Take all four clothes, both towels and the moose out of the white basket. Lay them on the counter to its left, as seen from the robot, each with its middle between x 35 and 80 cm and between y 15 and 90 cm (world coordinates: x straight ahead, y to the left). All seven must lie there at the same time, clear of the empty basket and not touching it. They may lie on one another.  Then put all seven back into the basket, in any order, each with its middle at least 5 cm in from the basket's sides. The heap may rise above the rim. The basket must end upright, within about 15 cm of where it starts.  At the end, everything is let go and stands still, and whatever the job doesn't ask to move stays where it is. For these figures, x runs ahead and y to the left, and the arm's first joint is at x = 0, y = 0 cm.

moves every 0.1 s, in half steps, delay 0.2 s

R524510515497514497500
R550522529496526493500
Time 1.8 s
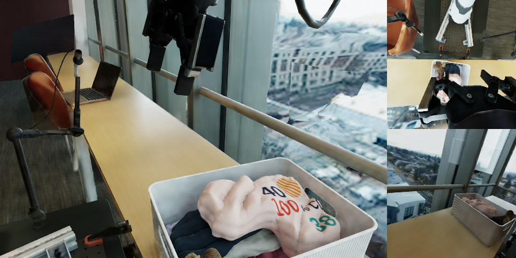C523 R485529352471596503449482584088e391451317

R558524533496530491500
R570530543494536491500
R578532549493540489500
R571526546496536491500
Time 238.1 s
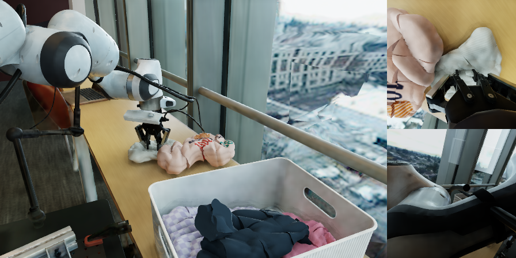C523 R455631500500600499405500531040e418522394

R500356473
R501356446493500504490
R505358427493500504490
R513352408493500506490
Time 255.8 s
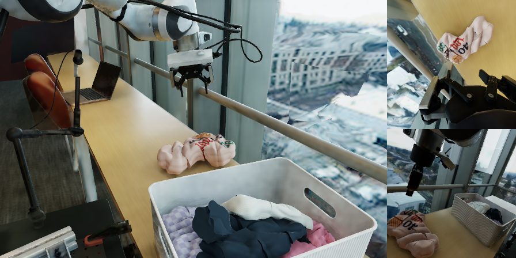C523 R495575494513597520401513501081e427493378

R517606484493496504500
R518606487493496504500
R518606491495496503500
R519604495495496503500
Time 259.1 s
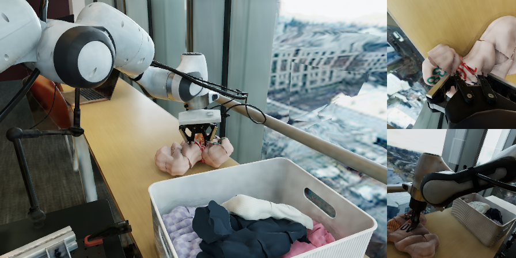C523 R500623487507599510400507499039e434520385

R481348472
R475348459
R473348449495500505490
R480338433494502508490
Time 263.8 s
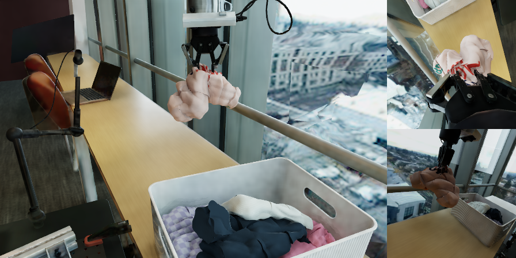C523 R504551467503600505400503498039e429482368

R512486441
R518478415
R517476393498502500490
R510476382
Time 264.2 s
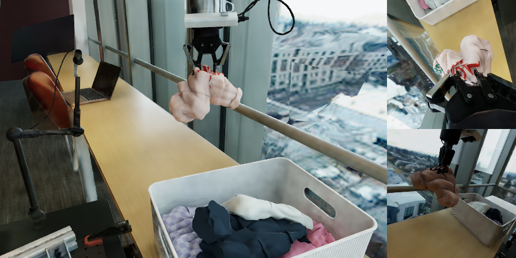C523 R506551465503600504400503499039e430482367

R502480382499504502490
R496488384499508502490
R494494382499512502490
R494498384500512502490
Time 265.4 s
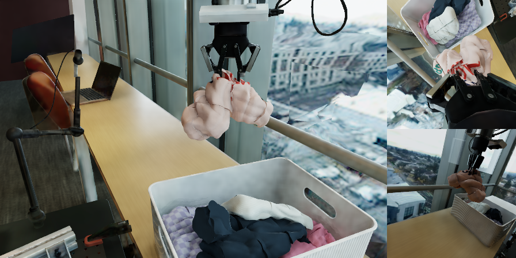C523 R517547422502600501401502516038e423464347

R496496390502514501490
R496500392502516501490
R496502392502520501490
R495504394501522504490
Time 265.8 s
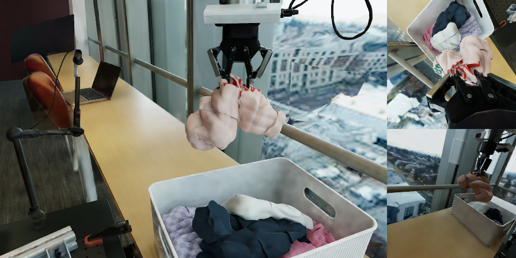C523 R521547407502600500403502524038e421461341

R496514398501520504490
R495524402502520501490
R496532406502518501490
R494548415502514500490
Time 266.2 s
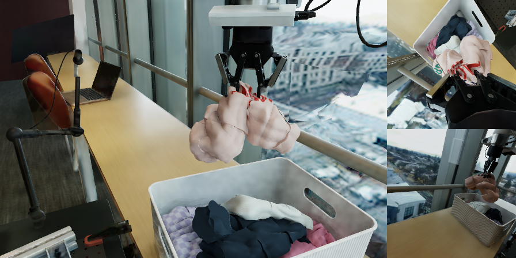C523 R524548392500600499406500533038e420459337

R491558422502508500490
R489566431
R486578444
R485586456
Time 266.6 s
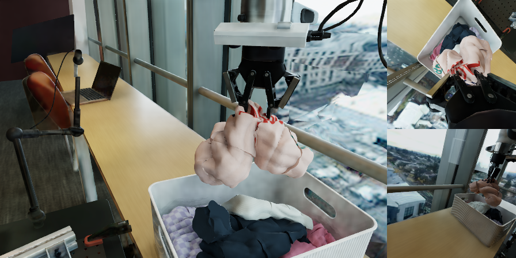C523 R526556380500600499408500540038e420459334

R486590466
R487568481
R488562486
R490554492
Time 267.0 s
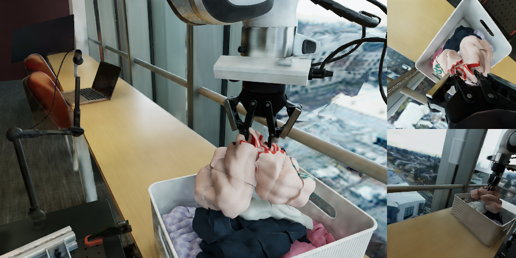C523 R526568373500600498408501540038e421460334

R490550494
R490548492
R490538492
R490534492
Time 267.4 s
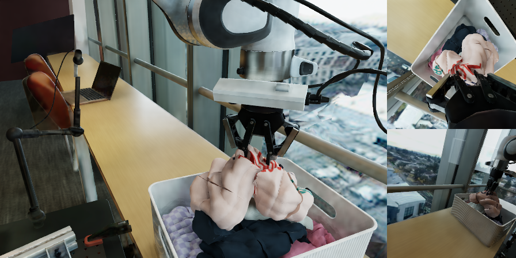C523 R526576373500600499408501540038e424461335

R490530492
R488528493
R488528493
R487530491
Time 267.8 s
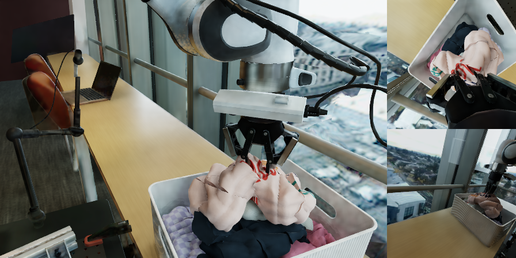C523 R527579373500600499408501540038e425462336

R487530491
R487528491
R487522491502498501528
R485518491502498501528
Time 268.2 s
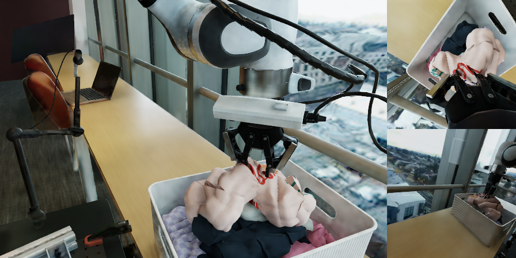C523 R527582373501600499408501540038e426462336

R485514491502500501528
R485512491502500501520
R488508493502500501511
R488508493
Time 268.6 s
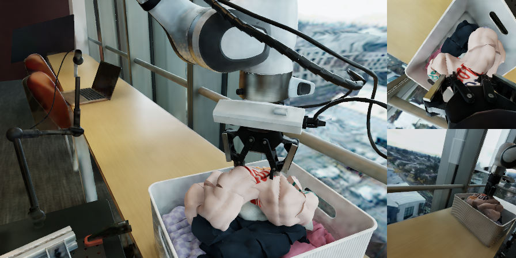C523 R527584373500600499408501540060e427463336

R488506493
R488504495
R491500496
R494496499
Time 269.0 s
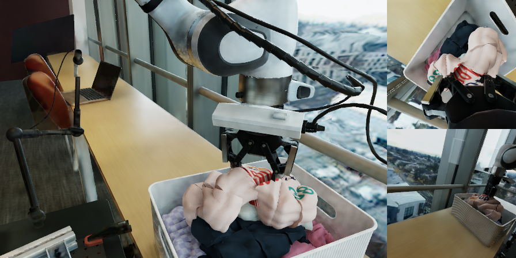C523 R526585372500600500408500540066e427463336

R496492501
R496492501
R496494501
R498496500
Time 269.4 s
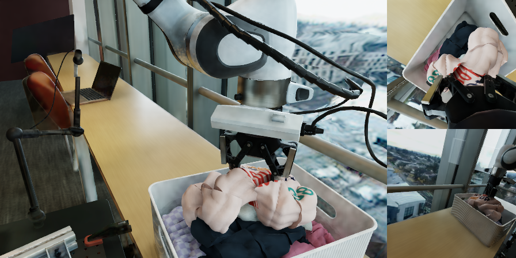C523 R525585372500600500408500540066e427463336

hold
hold
hold
hold
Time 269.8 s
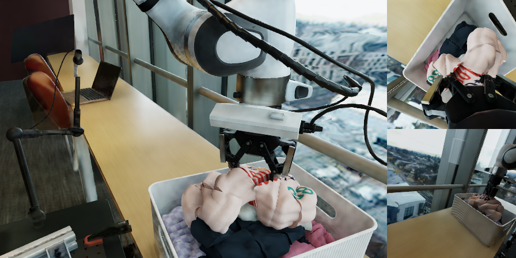C523 R525584372500600500408500540066e426462336

R500452500500500500522
R500402500500500500522
R500356500498500500519
R500326500498500500509
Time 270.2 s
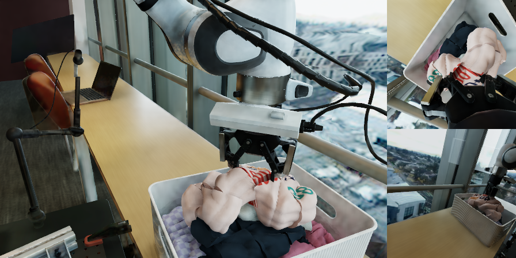C523 R525583372500600501408500540074e425462335

R500326498
R501340496
R503396495
R507448494494500501500
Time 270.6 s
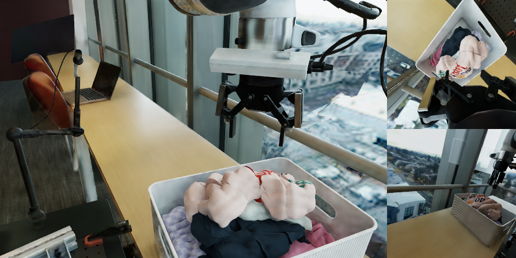C523 R524559373500600502408499540088e417457331

R509488494492500502500
R511506495492500502500
R511508495492500502500
R513506495492500502500
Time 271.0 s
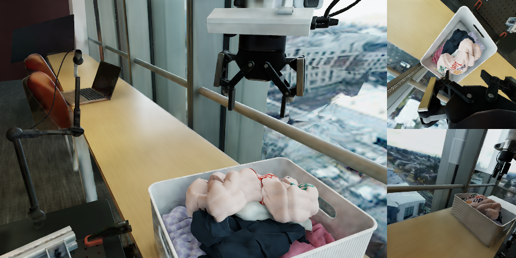C523 R524549373501600503408499539088e414456329

R514504497494500501500
R512502499
R509500502
R504498501
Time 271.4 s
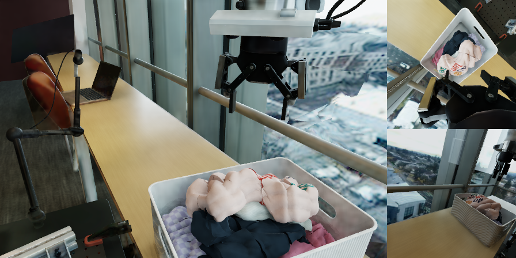C523 R524550372500600501408499539088e415456330

hold
hold
hold
hold
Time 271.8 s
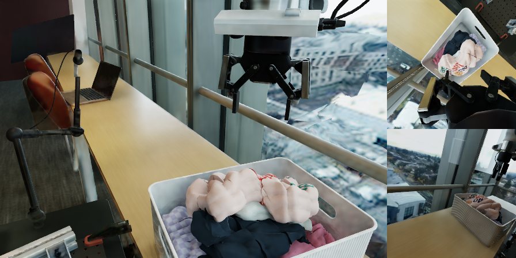C523 R526550372500600500408499539088e416457331

hold
hold
hold
hold
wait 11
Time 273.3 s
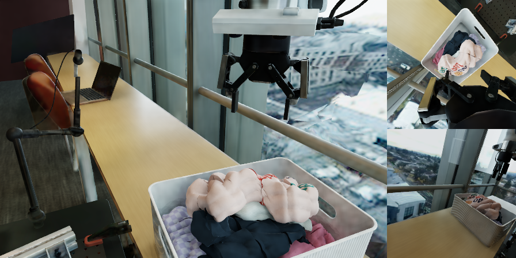C523 R525549372499600500408499539088e416457330

done
